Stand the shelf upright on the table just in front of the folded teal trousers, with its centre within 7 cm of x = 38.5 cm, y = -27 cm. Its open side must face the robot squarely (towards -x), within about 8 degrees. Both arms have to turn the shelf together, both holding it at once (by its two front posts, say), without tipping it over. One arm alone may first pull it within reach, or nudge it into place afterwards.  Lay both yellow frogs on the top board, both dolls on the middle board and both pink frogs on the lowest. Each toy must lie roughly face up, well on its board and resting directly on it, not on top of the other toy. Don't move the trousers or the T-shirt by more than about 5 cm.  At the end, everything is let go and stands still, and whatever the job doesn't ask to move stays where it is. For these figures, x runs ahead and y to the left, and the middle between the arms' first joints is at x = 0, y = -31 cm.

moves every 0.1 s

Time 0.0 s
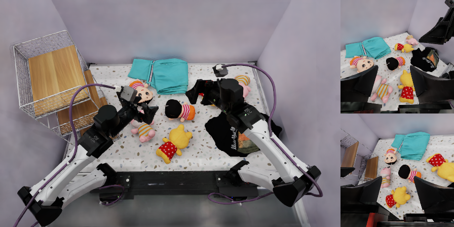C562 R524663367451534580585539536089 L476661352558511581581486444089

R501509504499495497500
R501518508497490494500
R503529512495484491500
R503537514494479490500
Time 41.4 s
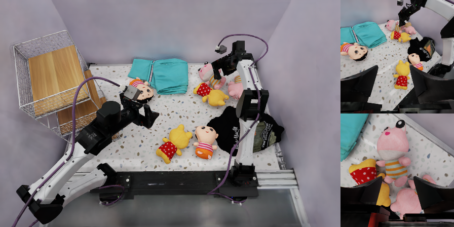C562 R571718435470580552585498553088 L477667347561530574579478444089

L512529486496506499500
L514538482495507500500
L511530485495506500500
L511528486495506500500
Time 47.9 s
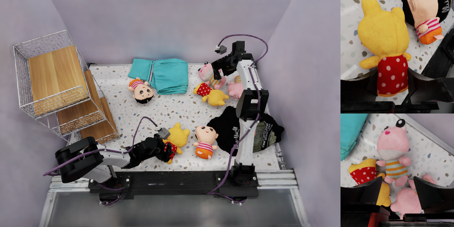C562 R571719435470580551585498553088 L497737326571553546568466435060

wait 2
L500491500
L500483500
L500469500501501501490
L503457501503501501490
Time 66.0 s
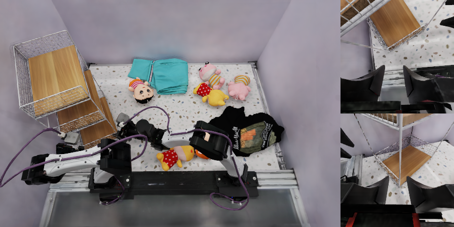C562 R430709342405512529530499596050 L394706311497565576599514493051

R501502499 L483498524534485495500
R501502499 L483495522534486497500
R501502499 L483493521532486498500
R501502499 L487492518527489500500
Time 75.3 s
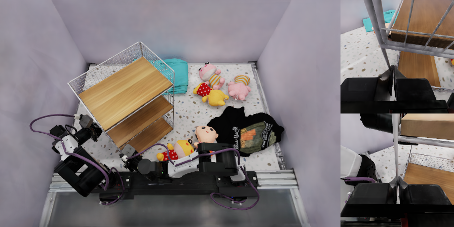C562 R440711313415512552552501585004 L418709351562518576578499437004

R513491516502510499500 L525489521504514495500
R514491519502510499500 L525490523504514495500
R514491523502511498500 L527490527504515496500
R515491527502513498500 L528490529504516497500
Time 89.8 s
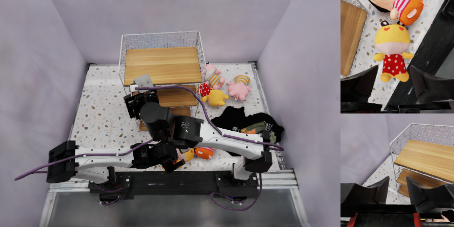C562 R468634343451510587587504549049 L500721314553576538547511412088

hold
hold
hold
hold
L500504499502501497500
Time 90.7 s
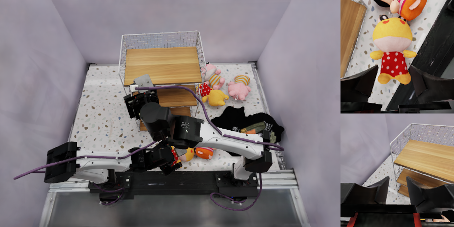C562 R468634343451510587587504549049 L497727313556572541548512413088

L510510507508502489500
L511512507507502491500
L510513507505502494500
L508513506504502496500
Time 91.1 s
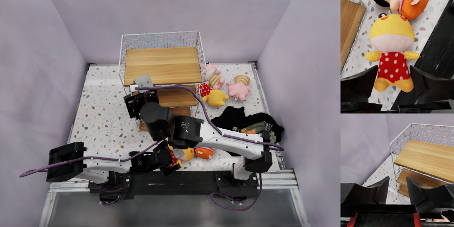C562 R468634343451510587587504549049 L498733314561567543548513413088

L508506505503502497500
L506505505503501498500
L504506505
L501509505
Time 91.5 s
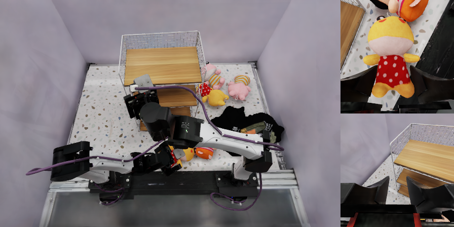C562 R468634343451510587587504549049 L500735315563564544548513413088

L499511505
L499510505
L499510504
L499509504
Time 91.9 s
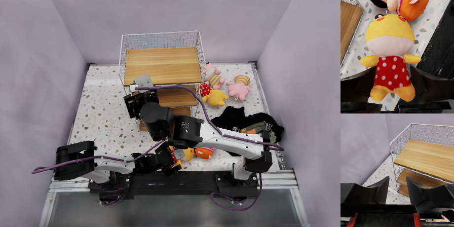C562 R468634343451510587587504549049 L500737315564563544548513413088

L498508504
L498507503501501502460
L498505503501501501460
L497505503500501502460
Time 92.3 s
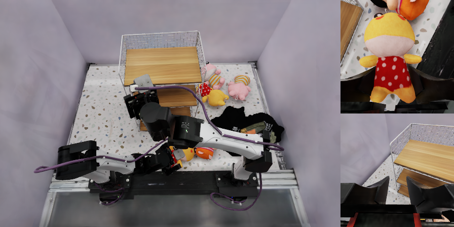C562 R468634343451510587587504549049 L500737315564563544548513413080

L497505503500501502460
L497505503500501502460
L497505502
L497505501
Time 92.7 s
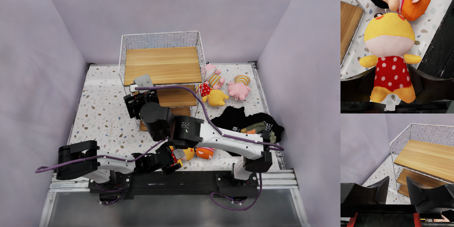C562 R468634343451510587587504549049 L500737316564562545548513413080

L497505500
L496505499
L496505499
L496504499
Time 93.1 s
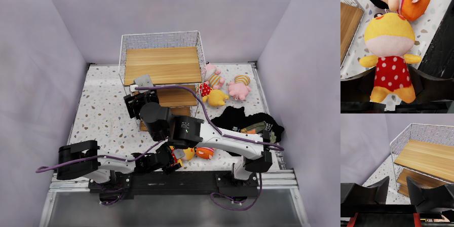C562 R468634343451510587587504549049 L501737316565562544547513413080

L496504499
L496504499
R514492501499501500500 L496494499
R527483502499502501500 L496483499
R545473501498503502500 L497464499501499502490
R559462500497503504500 L501446500502498501490
R560460497498502505500 L509433503504496497490
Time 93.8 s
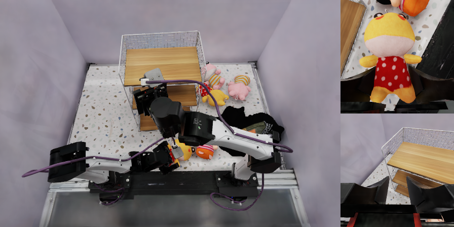C562 R478627344454510588589506546049 L497732316561566544546515413080

R554466494498501503500 L514428506507493493490
R544479493 L511433505508491493490
R526494495497499497500 L508448503507492494490
R523499495497498495500 L507445504507490492490
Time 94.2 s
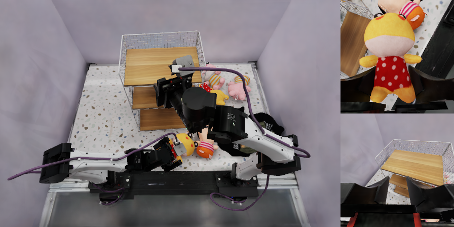C562 R492615343455506589589511545049 L499719316560563549549520415080

R525497494497498496500 L507439504507489490490
R532490492498497497500 L509429504508487487490
R529488493498497499500 L510434504507489486490
R532486492 L507435505507487486490
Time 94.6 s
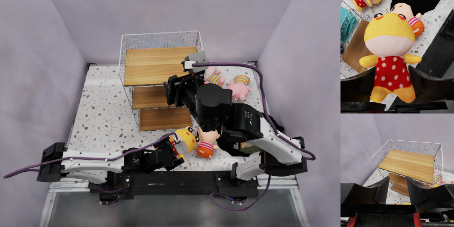C562 R499612342455508589589510545049 L500708317558558557555524420080

R531487492499497499500 L503436505507487487490
R531490492499497498500 L503429503507486487490
R523495493499497497500 L504436503506488486490
R526494494499498497500 L501436504505487486490
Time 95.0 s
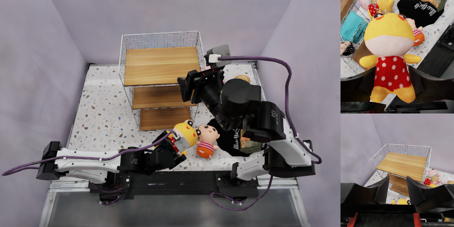C562 R511605340454506589589513545049 L501695317556551565563526426080

R528494494500499497500 L498438505505486487490
R532493494500500497500 L497431504505486486490
R526496494 L499439503505488487490
R516500496500498497500 L496441505504487487490
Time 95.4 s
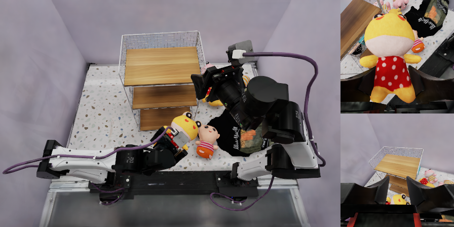C562 R519601339455504589589514544049 L501682318554546571569524432080

R505506498499498495500 L494443506504486488490
R496511500499498494500 L494435507504486487490
R492512500498498493500 L495442505504488487490
R491512500499498494500 L491443507504487487490
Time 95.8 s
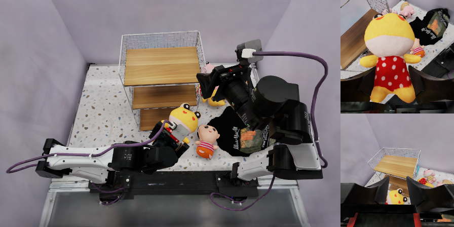C562 R523600339456504590589515543049 L501669319548541578577522440080

R491511500499497494500 L489444509503487488490
R492509500499498495500 L489437511503486487490
R494507500499498496500 L490444509503488487490
R495506500 L485445512503486487490
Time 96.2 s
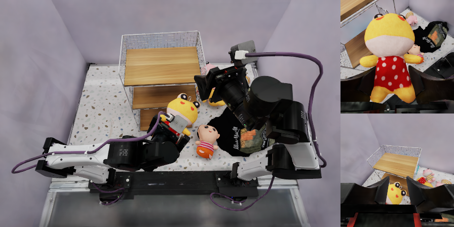C562 R521602339455506589589512544049 L501658321545537581582519446080

R497503500 L482447515503485488490
L482441518503484487490
L482449517503486487490
L478451519503485487490
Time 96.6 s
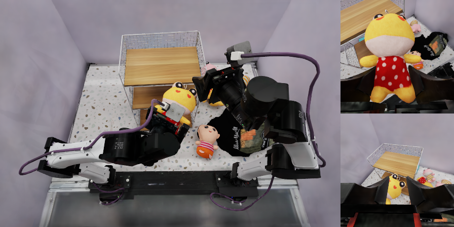C562 R520603339454507588589510545049 L498646325538533586588514455080

L475452520503485487490
L474445524503483486490
L477453519503486487490
L473455520503485487490
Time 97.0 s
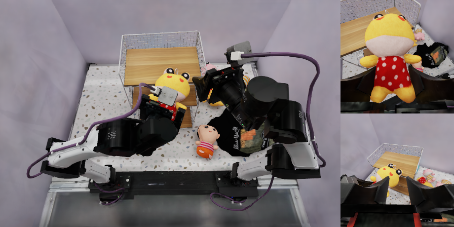C562 R520603339454507588589510545049 L495636331531530590594508466080

L470458521502485488490
L467453526503483486490
L471460520503485488490
L468465520503486488490
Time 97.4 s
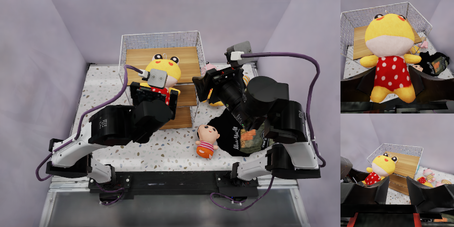C562 R520603339454507588589510545049 L490627338522528594597501477080

L466467522503485488490
L461464528503483487490
L467467521503486487490
L474478523501489489490
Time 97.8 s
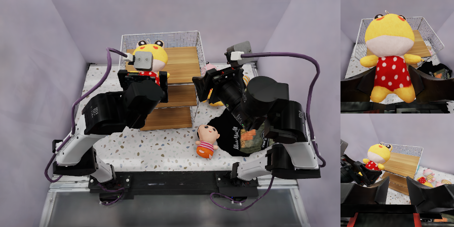C562 R520603339454507588589510545049 L481620347509525596600495492080

L479490528498491491490
L481495536497491491490
L487498539496493491490
L494500532496497491490
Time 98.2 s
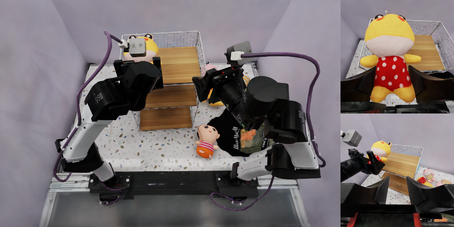C562 R520603339454507588589510545049 L475624360497531595600494505080

L500497526498500491490
L501494520500501491490
L501490515502501491490
L501489511503501491490
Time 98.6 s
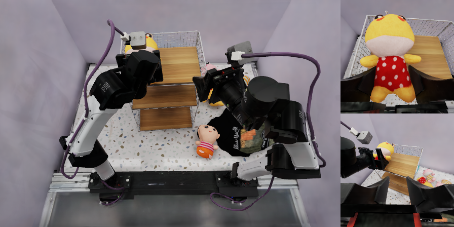C562 R520603338454507588589511545049 L475628367496537593599492507080

L502491509503500492490
L503491506503500493490
L502492503504500493490
L502493501504500493490
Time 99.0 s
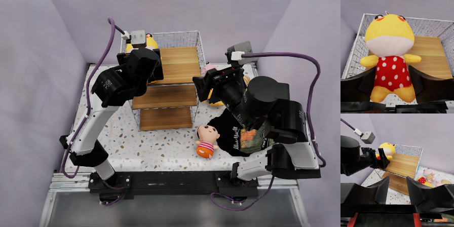C562 R520603338454507588589511545049 L475630370497538592599492507080

L500493500505500493490
L498491497505500493490
L498495497504500494490
L498495497503500496490
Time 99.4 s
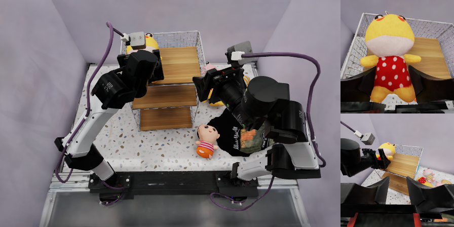C562 R520603338454507588589511545049 L476631370498536593599488507080

L498495497502500497490
L499495497
L498495497
L498495497
L498496497
L498496497
L499496497
L498496497
L498496497
L498496498
L498496498
L498497498
L499497498
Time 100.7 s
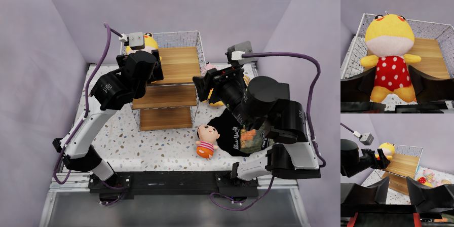C562 R520602339454507589589511545049 L475630370499535594599487506080

L499497499
L499498500
L500498501
hold
L500498500
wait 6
L500498501501500499514
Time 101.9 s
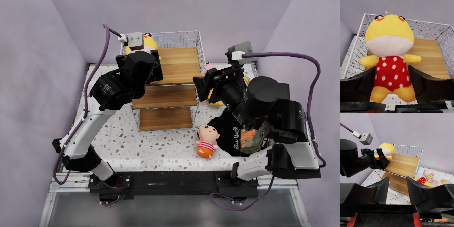C562 R520602339454507589589511545049 L475630369499535594599486507080

L500498500501500499510
L500498500500500499509
hold
hold
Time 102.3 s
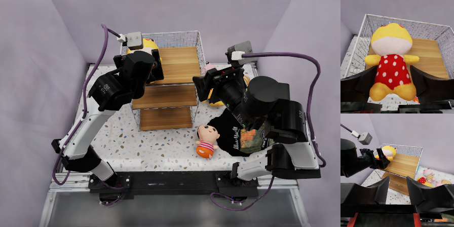C562 R520602339454507589589511545049 L475629369499535594599486507088

hold
hold
L500488495503500501500
L498477490506499501500
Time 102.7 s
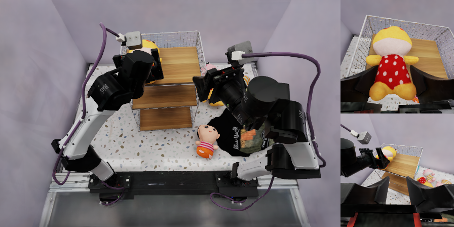C562 R520602339454507589589511545049 L474628369499533594599484506088

L495460482511498502500
L493450476514497503500
L492464483511496505500
L491483492506495506500
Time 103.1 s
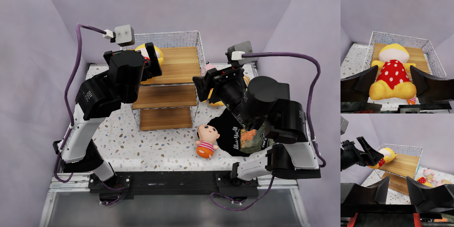C562 R520602339454507589589511545049 L474613362501521598598478503089

L494503501501496508500
L498507502499497508500
L500507502499499507500
L501507501499499507500
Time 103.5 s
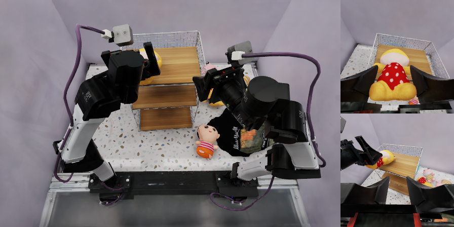C562 R520602339454507589589511545049 L472612362497519598598481506089

L502507501499500506500
L503507501499500504500
L503506501
hold
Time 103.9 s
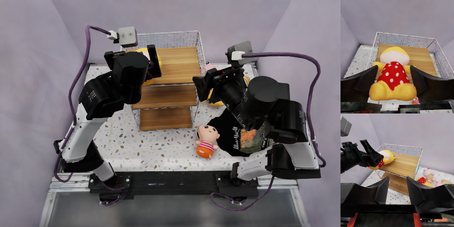C562 R520602339454507589589511545049 L473614363496521598599487507089

L500498499
L500497499
L500497499
L500497499
L500497499
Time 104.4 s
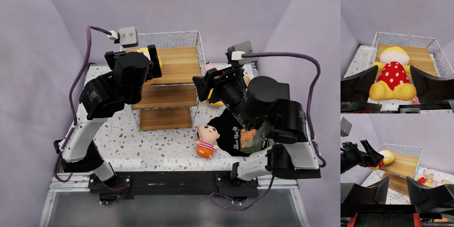C562 R520602339454507589589511545049 L473614363496520598599487507089

L499497499
L499498499
L499498500
L499498499
L499498499
L499498499
L499499499
L499498499
L499499499
L499499500
hold
L496491486503501498483
L493482473505501496483
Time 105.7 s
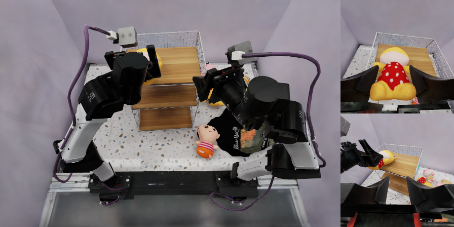C562 R520602339454507589589511545049 L473613361497519598599485505084

L490481460507503496469
L485484457507502496473
L483491461505501498473
L490506467504501501460
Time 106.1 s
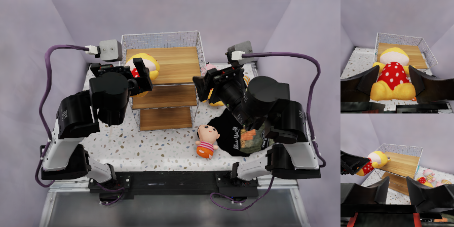C562 R520602339454507589589511545049 L470607347506512599598480497081

L499523472502501506460
L507535476500501510460
L511538482500499511490
L512542488501496512490
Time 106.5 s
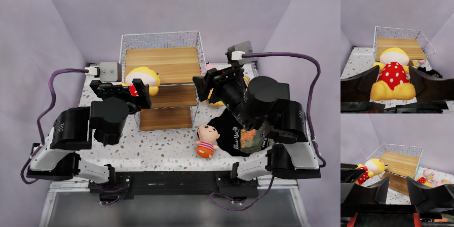C562 R520602339454507589589511545049 L471614337511511599598484491081

L511549492501495515490
L511550499502493516490
L510550505502492517490
L506538511502493515490
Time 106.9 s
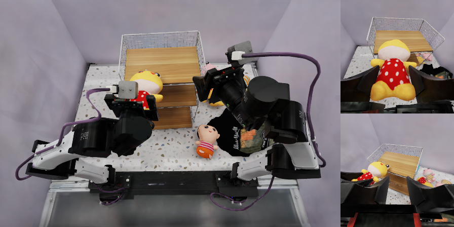C562 R520602339454507589589511545049 L474625335508511599599492493081

L503526515502494512490
L500515518501496509490
L499508519500497507490
L502506518499499506490
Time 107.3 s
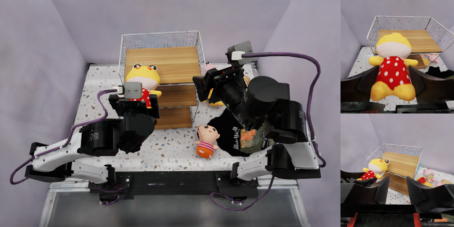C562 R520602339454507589589511545049 L474629339502509600600496499081

L506508517499501507490
L507510517499502507490
L507510517499502507490
L507509518499502506490
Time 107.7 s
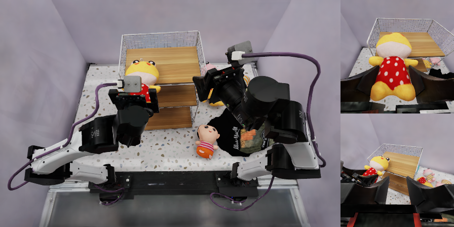C562 R520602339454507589589511545049 L473629344500509600600496500081

L507511520498502507490
L508512522498503507490
L508512523498503507490
L509512524498503507490
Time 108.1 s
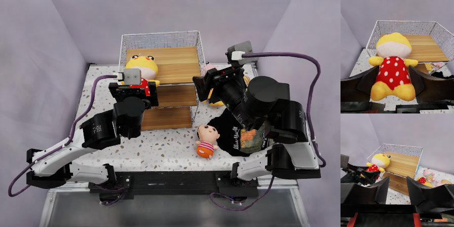C562 R520602339454507589589511545049 L472628349499509600600496501081

L509512524498503507490
L510513524498503507490
L511514523498504507490
L512515517498504507490
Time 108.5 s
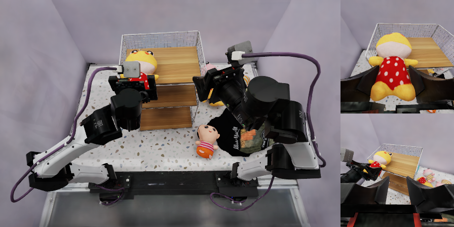C562 R520602339454507589589511545049 L471628355499508600600497501081

L512515512497504506490
L513515496497503506490
L512515484497502506490
L511515473497502506490
